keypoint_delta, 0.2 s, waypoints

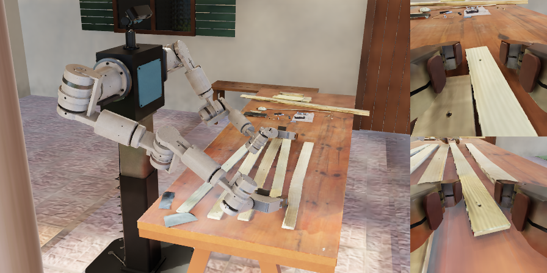R 293 868 1643, 49 34 81, 85 3 -52, 68. L 479 868 2401, 41 34 85, 89 3 -45, 78. Camera 888, 0 34 94, 100 0 0

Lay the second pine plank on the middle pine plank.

R500500500504500498496500502 L499498500505503498497501503
